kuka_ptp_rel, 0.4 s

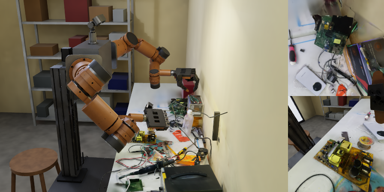R joints 132 -82 -11 82 -42 -78 -27, 318 -13 131, -38 68 -62, -83 4 55, 30, tips -95 -79 144, -89 -106 147, -67 -125 145, -37 -90 43, -19 -109 35. L joints -131 -52 -16 102 -135 79 -97, 569 273 261, 15 -12 -98, 88 47 8, 42, tips -96 76 147, -99 120 152, -75 137 148, -37 90 42, -18 109 35. Camera 435 -1776 951, -10 93 -34, 99 11 0

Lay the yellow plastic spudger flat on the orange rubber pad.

R: PTP_REL {A1 13.11, A2 7.14, A3 -8.38, A4 -4.12, A5 -17.39, A6 17.21, A7 -12.08}
R: GRIP(29.5)
L: GRIP(40.9)
